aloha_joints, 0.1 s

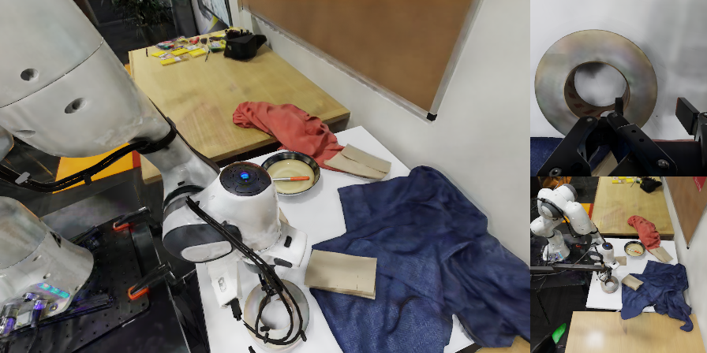R joints -47 28 10 -140 -20 167 -12, 391 -253 80, 0 0 -100, 13 99 0, 60. Camera 299 -502 683, 32 63 -71, 85 -52 -9
[-0.817, 0.486, 0.176, -2.443, -0.347, 2.910, -0.214, 0.68]

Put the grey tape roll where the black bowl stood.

[-0.805, 0.507, 0.160, -2.437, -0.354, 2.928, -0.211, 0.68]
